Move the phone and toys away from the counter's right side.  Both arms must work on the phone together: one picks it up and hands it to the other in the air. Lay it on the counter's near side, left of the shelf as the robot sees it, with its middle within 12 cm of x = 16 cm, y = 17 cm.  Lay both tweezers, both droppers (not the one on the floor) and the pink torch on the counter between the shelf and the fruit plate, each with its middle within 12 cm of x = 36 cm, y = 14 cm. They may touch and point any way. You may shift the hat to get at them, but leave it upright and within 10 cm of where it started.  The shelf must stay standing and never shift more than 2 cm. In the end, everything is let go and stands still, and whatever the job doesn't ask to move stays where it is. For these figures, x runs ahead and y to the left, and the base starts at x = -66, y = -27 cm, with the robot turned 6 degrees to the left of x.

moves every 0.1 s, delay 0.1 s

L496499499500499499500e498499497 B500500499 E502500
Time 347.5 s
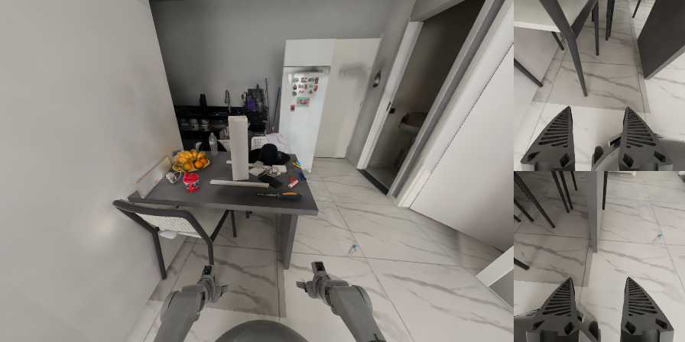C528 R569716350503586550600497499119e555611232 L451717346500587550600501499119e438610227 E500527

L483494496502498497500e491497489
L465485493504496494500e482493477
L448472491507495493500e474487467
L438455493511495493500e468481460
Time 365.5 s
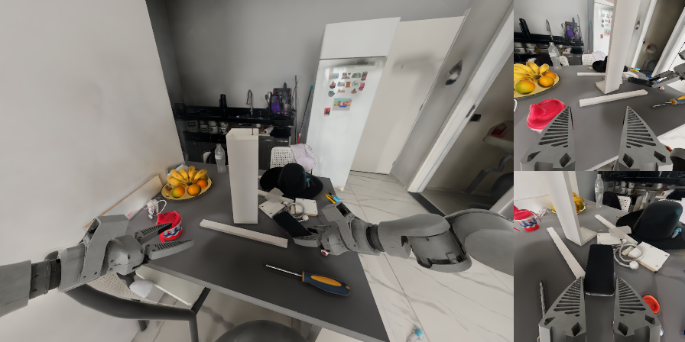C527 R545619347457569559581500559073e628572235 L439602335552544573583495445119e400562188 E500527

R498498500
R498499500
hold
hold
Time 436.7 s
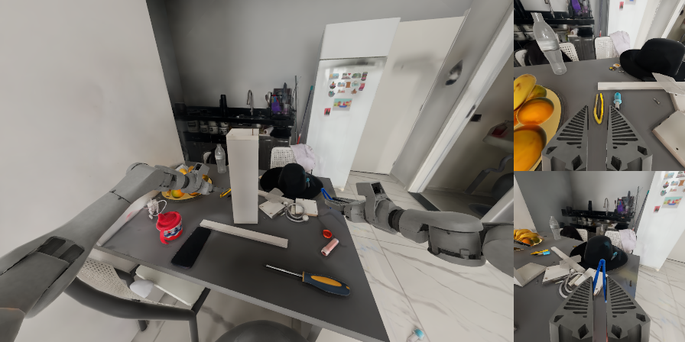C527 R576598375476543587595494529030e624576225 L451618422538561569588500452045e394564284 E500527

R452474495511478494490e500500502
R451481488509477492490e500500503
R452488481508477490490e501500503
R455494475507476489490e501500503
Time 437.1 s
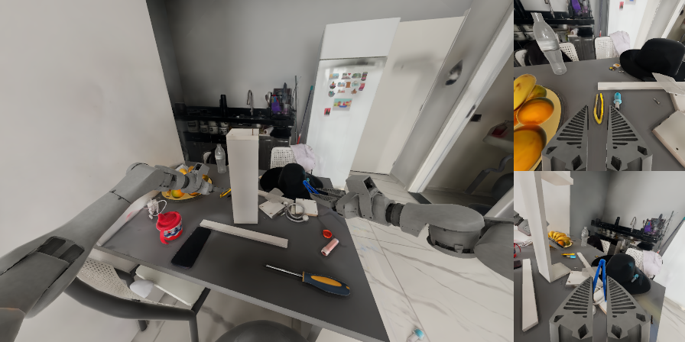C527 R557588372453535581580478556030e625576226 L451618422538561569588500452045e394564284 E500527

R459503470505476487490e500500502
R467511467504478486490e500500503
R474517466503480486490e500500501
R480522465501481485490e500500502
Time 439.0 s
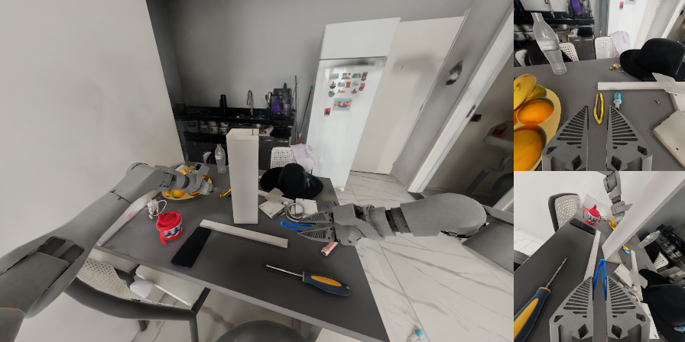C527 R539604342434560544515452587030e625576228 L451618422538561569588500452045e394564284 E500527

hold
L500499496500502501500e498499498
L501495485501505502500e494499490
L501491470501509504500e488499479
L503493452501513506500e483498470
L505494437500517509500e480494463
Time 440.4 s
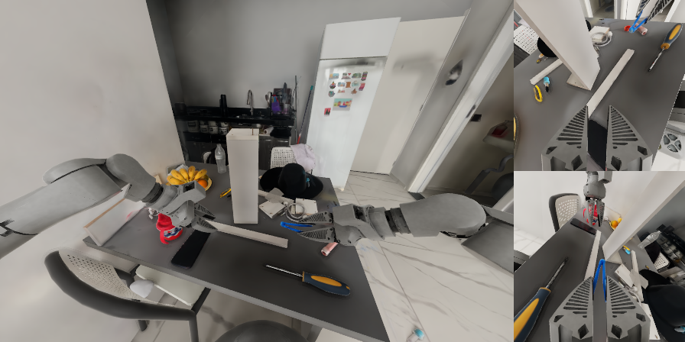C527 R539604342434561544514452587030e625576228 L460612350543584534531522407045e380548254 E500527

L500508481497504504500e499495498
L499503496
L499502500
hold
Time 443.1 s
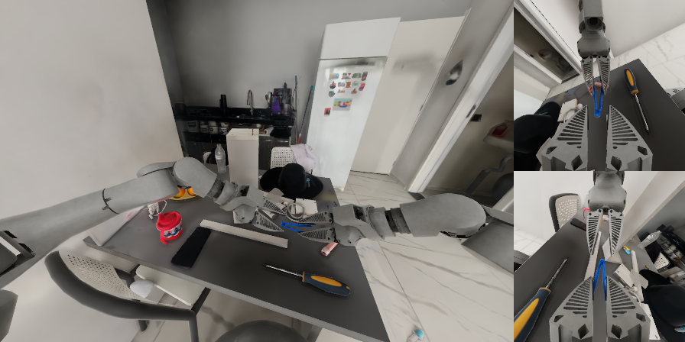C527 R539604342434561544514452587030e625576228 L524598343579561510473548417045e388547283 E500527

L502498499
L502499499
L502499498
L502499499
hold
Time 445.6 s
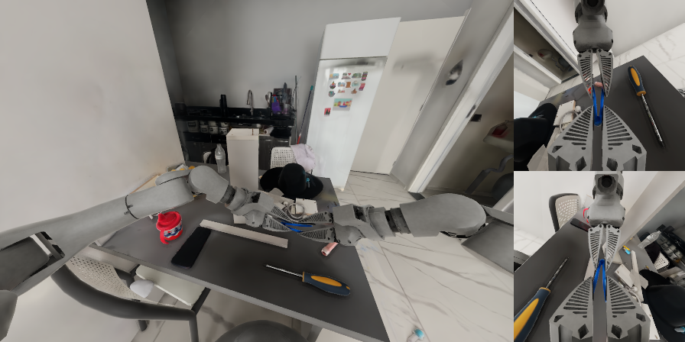C527 R539604342434561544514452587030e625576228 L531605344579560510473549417019e393553288 E500527

hold
hold
hold
R501500500500500500519
R501499500500500500519
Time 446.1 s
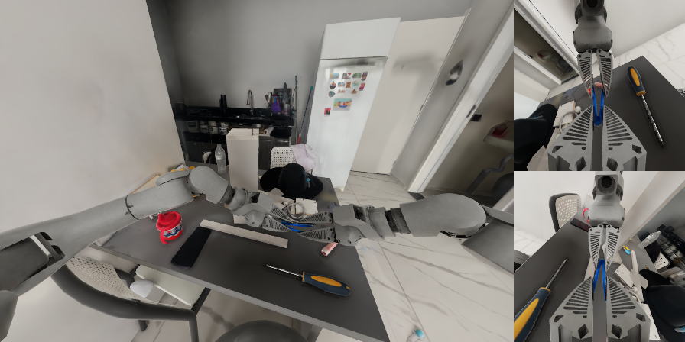C527 R539604342434561544514452587030e625576227 L531605344579560509473549417019e393553288 E500527

R504495498500500500517
R508490496
R508488494
R507488494
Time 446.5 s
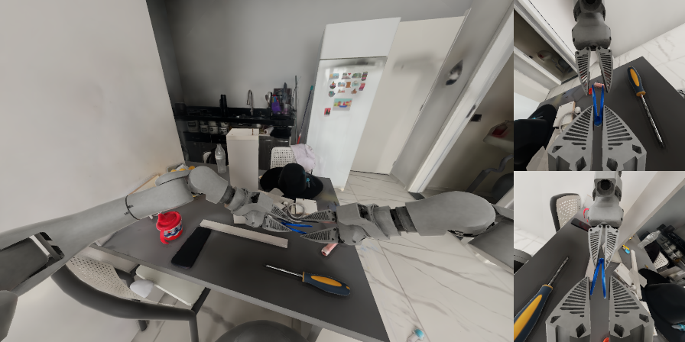C527 R541603340434561544514452587046e625576227 L531605344580560509473549417019e393553288 E500527

R507488494
R507488494
R506489494
R503493497e503494496
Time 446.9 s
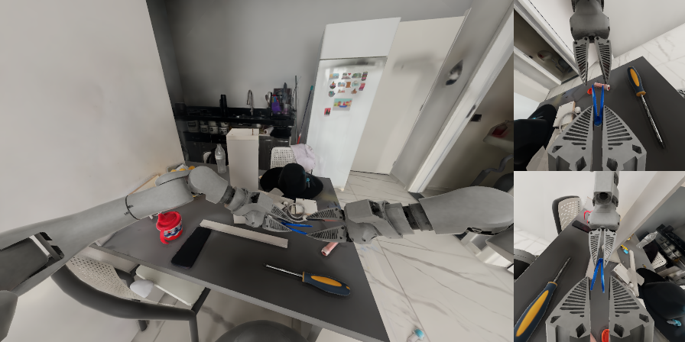C527 R545598338434561544514453587046e624576225 L531605344580560509473549417019e393553288 E500527

R500497499e503494498
hold
hold
R500498501
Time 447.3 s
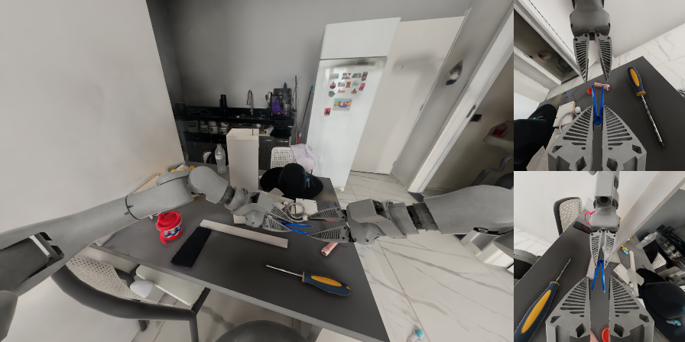C527 R545597337434561544514453587046e625575224 L531605344580560509473549417019e392553288 E500527

R500498501
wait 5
L500499501e500500500
L498498501500499500490e499501498
L495498502499497500490e497503494
L491499502498496499490e496506490
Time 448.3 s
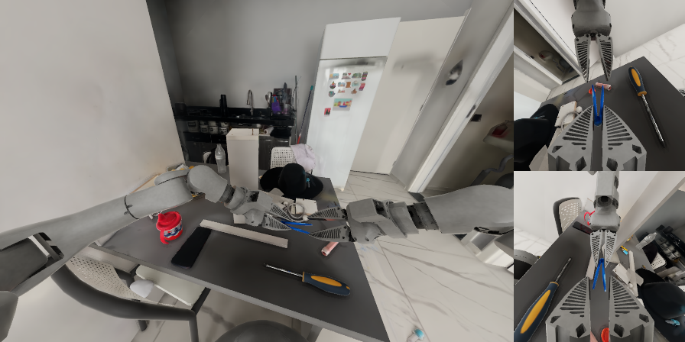C527 R545597337434561544514452587046e625575224 L530604345580559510474549417019e392554287 E500527

L487499502498496499490e494507487
L484500501497495499490e493508484
L481501501497494500490e493508481
L477503500496493500490e492508478
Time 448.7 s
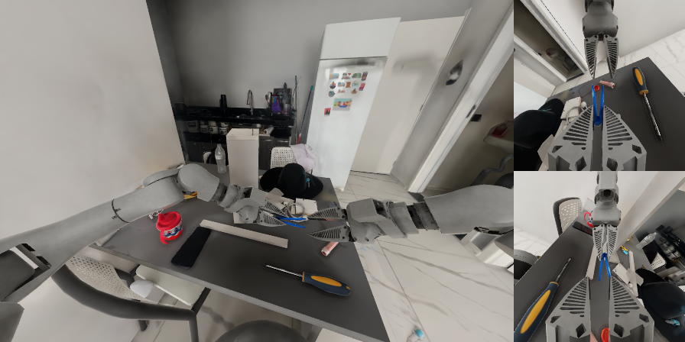C527 R545597337434561544514452587046e625575224 L525601347580558515481549415019e390556281 E500527

L473503500496493500490e491507475
L470505498496492501490e491506472
L468507496496492502490e491504471
L465509494495492502490e491502469
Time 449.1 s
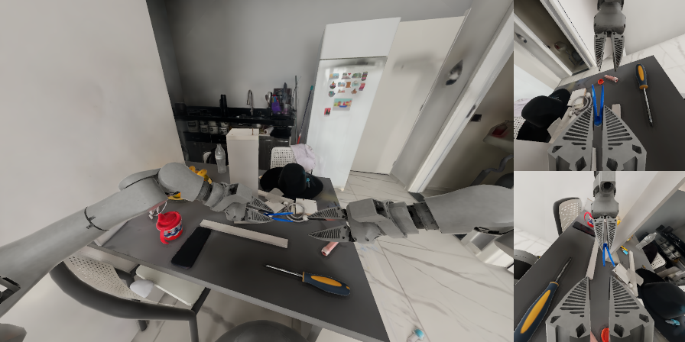C527 R545597337434561544514452587046e625575224 L513598350578558523491547412019e386558271 E500527

L463510493495492503490e491500468
L462511489495492504490e491497467
L462511487495492505490e492494467
L462512484495492505490e493491468
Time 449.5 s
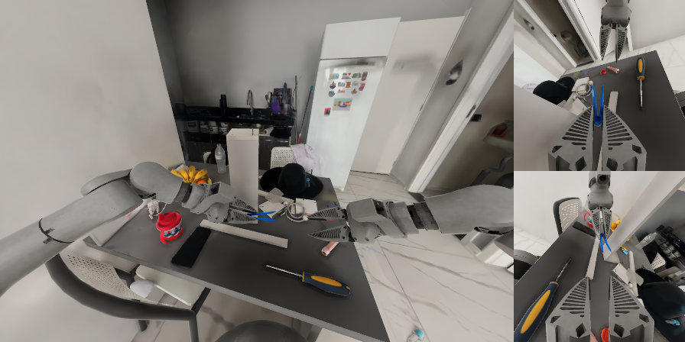C527 R545597337434561544514452587046e625575224 L498598349573562530499544410019e382557258 E500527

L463512482495493506490e493489469
L465514479494494507490e495487472
L468511480495495507490e495485474
L470509479495495507490e496483476
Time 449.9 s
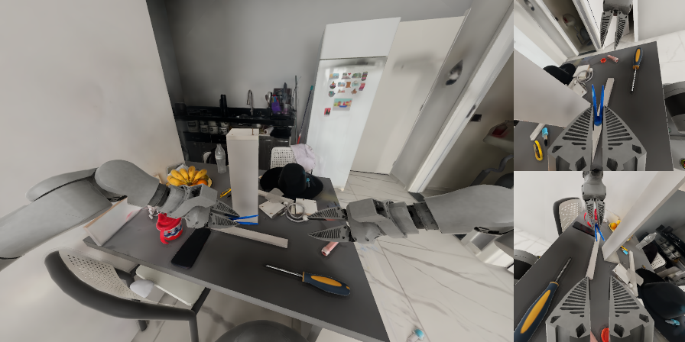C527 R545597337434561544514452587046e625575224 L481599344563569535506541409019e380551245 E500527

L473508478495496507490e497482478
L475508477495497507490e498482480
L478508478496497507490e498482483
L482507479496497507490e499483486
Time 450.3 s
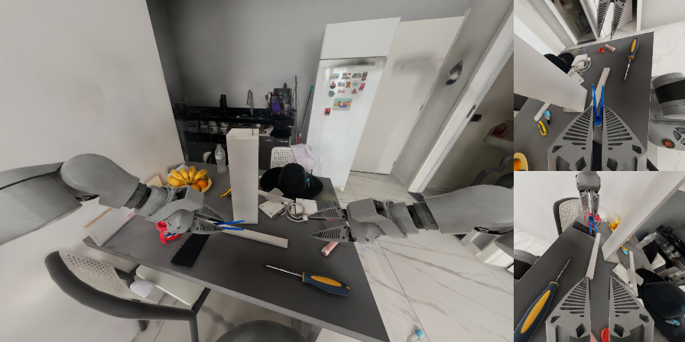C527 R545597337434561544514452587046e625575224 L471598338555575536507540408019e379545238 E500527

L485506479496498507490e499484490
L487504482496499506490e500485492
L490504484496499505490e500486493
L492503486497499504490e500488494
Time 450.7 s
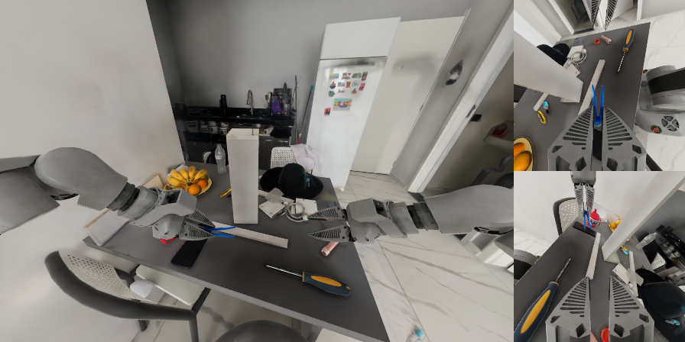C527 R545597337434561544514452587046e625575224 L465598332547581536506537407019e378539233 E500527

L494503488498500503490e500491495
L496504490498500502490e500494497
L498504493e500496499
L499503496e500498501
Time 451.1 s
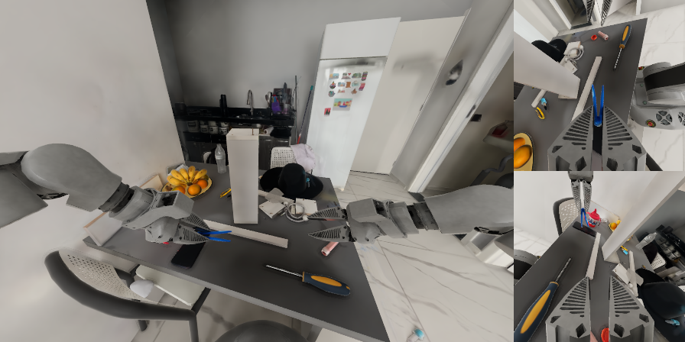C527 R545597337434561544514452587046e625575224 L462598328544583534505536407019e378535231 E500527

L500502498
hold
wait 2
L499500503e500499502
L496498510500497498490e500502503
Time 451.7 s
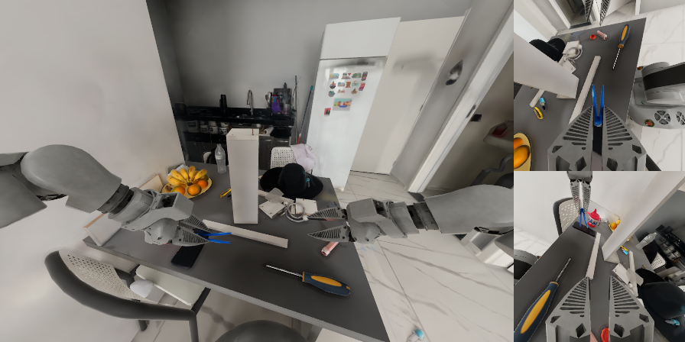C527 R545597337434561544514452587046e625575224 L462599328543583534505535407019e378535230 E500527

L491496521501493495490e500508503
L486493534502489493490e500513504
L480492543502487491490e500517506
L475490552503485489490e500521508
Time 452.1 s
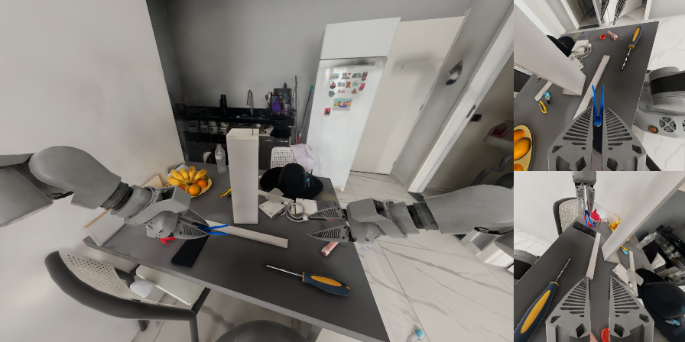C527 R545597337434561544514452587046e625575224 L458599338546580539519534408019e378540232 E500527

L472490558503483487490e501524510
L469491561503481486490e502526514
L468493564503481485490e503527518
L469497566502481484490e504528523
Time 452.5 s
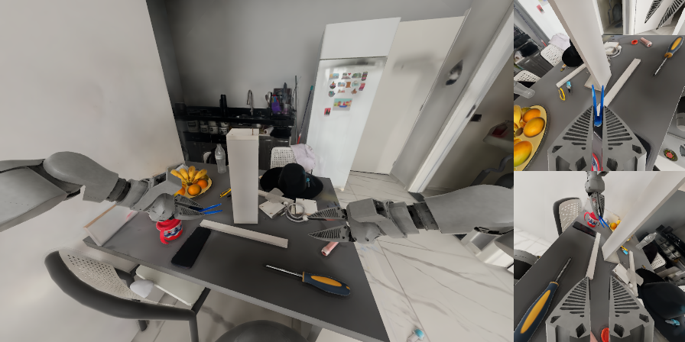C527 R545597337434561544514452587046e625575224 L447599360550570552547529416019e379549238 E500527

L471501566501482485490e505526530
L474505566499483486490e507524535
L480507565499484487490e509521540
L486508565499485488490e510517543
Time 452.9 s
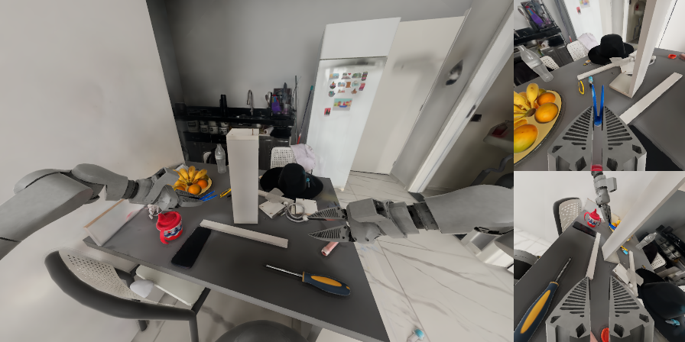C527 R545597337434561544514452587046e625575224 L438605384549562561570515430019e382558251 E500527

L493511561497488490490e512512545
L497512558497489492490e513506548
L501508555497490495490e514501546
L503509549496492497490e514496545
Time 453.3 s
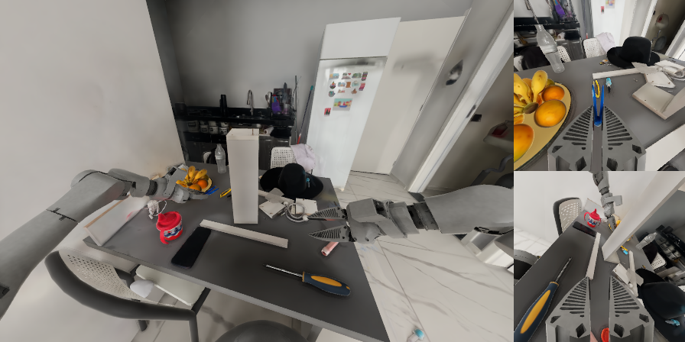C527 R545597337434561544514452587046e625575224 L437614403547561564579503439019e386562266 E500527

L504505545497493499490e514491542
L503503541498494501490e514488538
L502501535498495502490e513487533
L500498529498496502490e512487528
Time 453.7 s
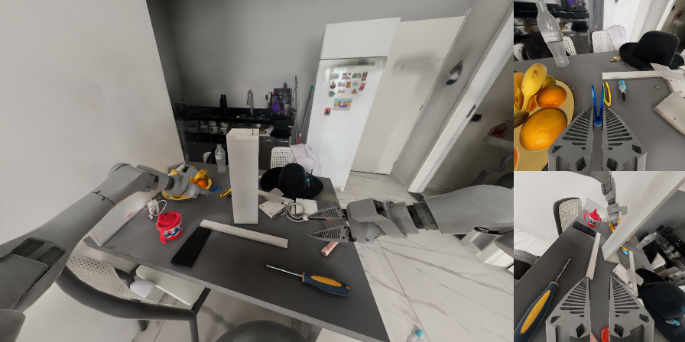C527 R545597337434561544514452587046e625575224 L439621418541565564584499447019e391560282 E500527

L499496523499497502490e510488522
L498496518500497502490e507490516
L498497511e504493510
L499497506e502497505
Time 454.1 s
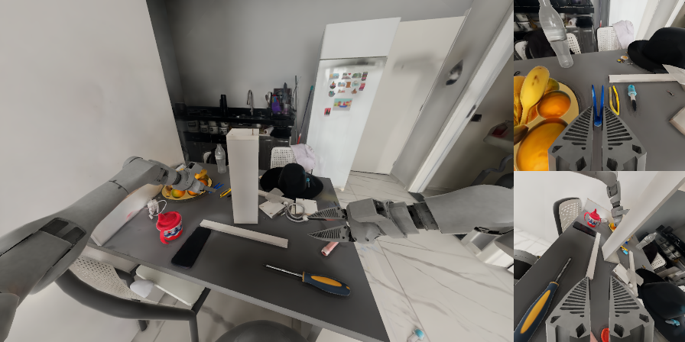C527 R545597337434561544514452587046e625575224 L439622426537568564587500450019e395556289 E500527

L499497503
L500498502
L499498502
L499498502
L499499502
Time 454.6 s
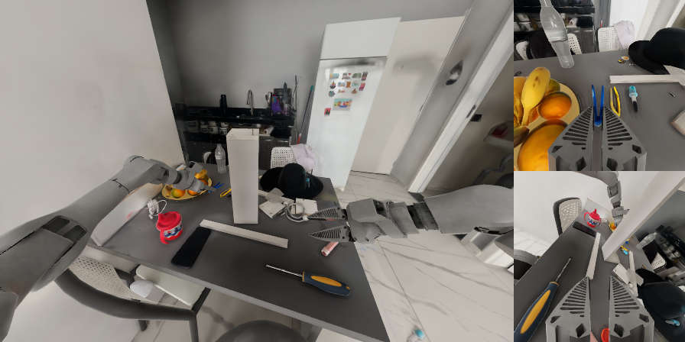C527 R545597337434561544514452587046e625575224 L439621426537567564587500450019e395555290 E500527

hold
hold
L500508501e502502502
L501522502e505506503
L501526502e506508503
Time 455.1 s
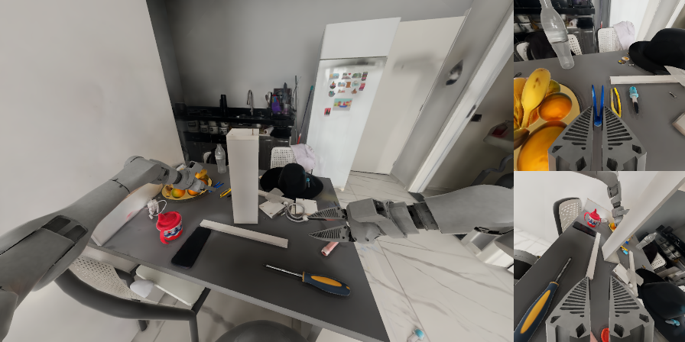C527 R545597337434561544514452587046e625575224 L439622427537567565587501450019e395555290 E500527

L500518500e504506502
L500507499
L500504498
L500503499
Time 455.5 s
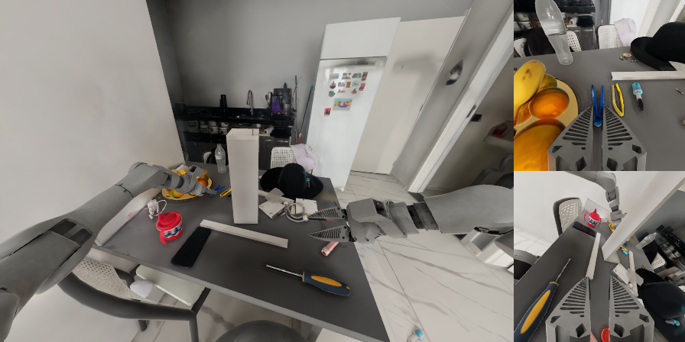C527 R545597337434561544514452587046e625575224 L439627428536567565587500451019e396557291 E500527

L499502499
L499502499
L500502499
hold
hold
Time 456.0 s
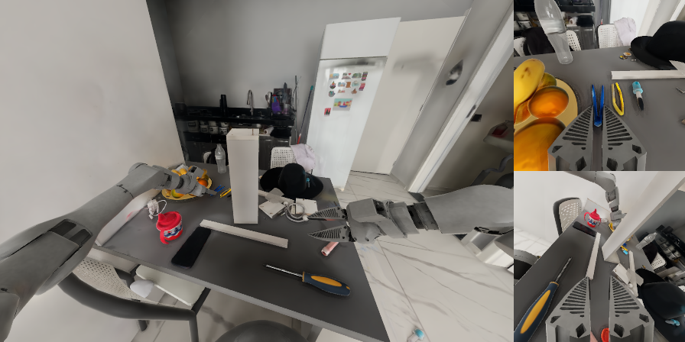C527 R545597337434561544514452587046e625575224 L439628427536567565587501450019e396557291 E500527

hold
L500500500499500500528
L499499499499500500528
L498493497500500500523
L498489495
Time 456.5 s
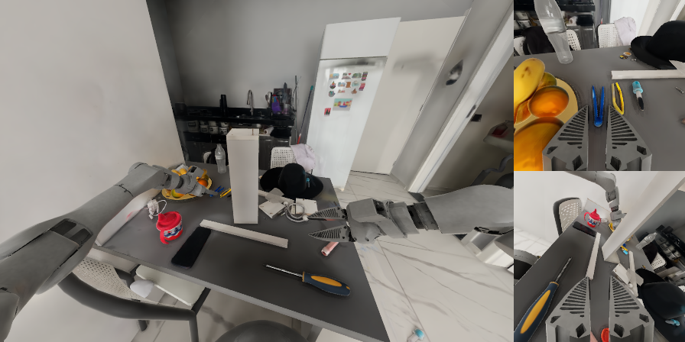C527 R545597337434561544514452587046e625575224 L439627427536567564587501450044e396557290 E500527

L497488494
L497489493
L496488493
L496488493
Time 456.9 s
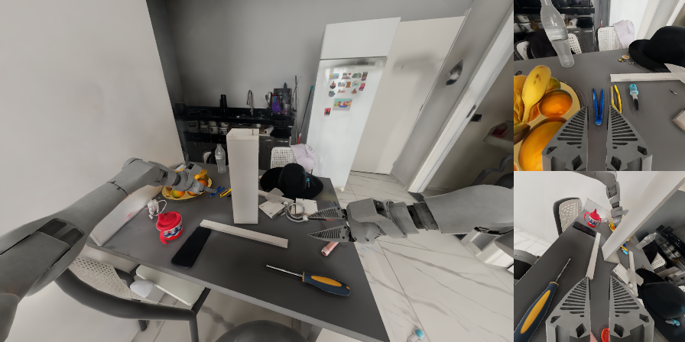C527 R545597337434561544514452587046e625575224 L437621425537567565587501450045e394555288 E500527

L496488493
L498492495
L499498497
L500501498
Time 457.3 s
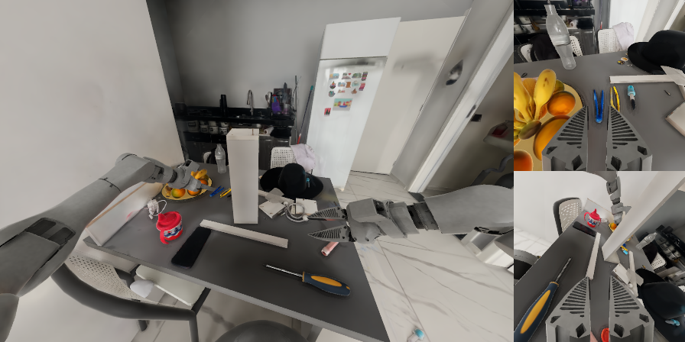C527 R545597337434561544514452587046e625575224 L436618423536567564587501450045e392554287 E500527

hold
hold
hold
hold
hold
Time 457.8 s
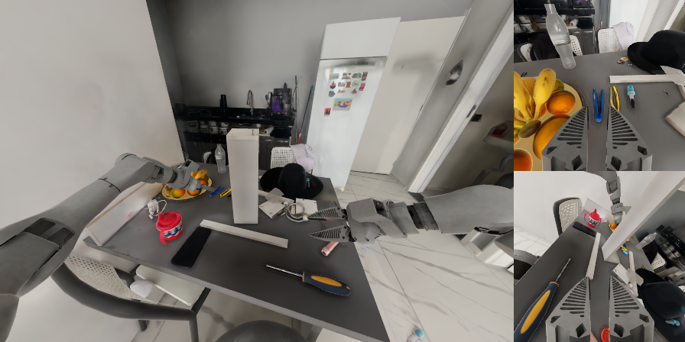C527 R545597337434561544514452587046e625575224 L436618423536567564587501450045e392554287 E500527

R500500500500500500481
R500499500500500500481
R500499500500500500492
hold
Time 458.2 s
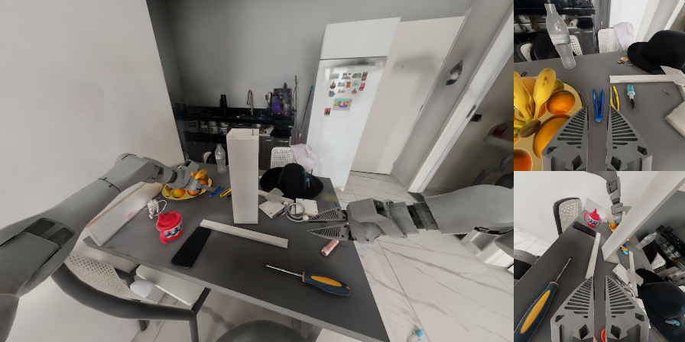C527 R545597337434561544514452587025e625575224 L436618423536567564587500450045e392554287 E500527

hold
hold
R502498505500501501500e500501502
R506494517501505504500e498504505
R513488535502510508500e496509508
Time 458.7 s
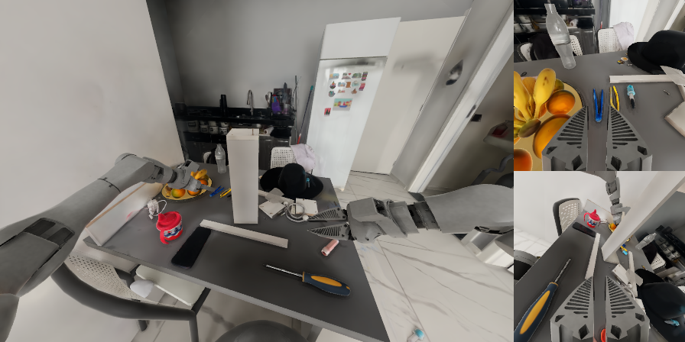C527 R545596339434560545516452586026e625576224 L436618423536567564587500450045e392554287 E500527

R521482550502515513500e494514513
R532476565503520516500e491518519
R542475575503523519500e489521524
R551476582502525521500e487523530
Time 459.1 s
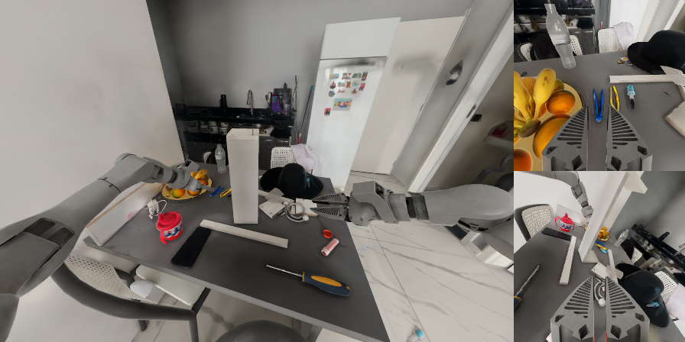C527 R554589359435545561543456578026e622581230 L436618423536567564587500450045e392554287 E500527

R560480586501527523500e485523537
R564486586499528524500e483521542
R564497584496528524500e481518548
R558508582494527523500e479515554
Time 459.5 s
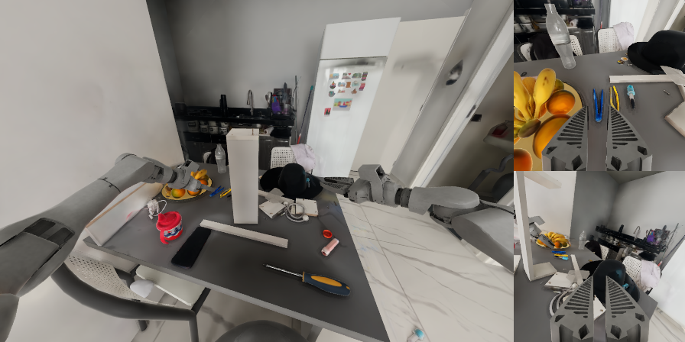C527 R577585393451528583581478555026e616590244 L436618423536567564587500450045e392554287 E500527

R548518577492525521500e478509557
R535526570489522519500e478503560
R521530563487518516500e477496562
R507531556486515512500e477490562
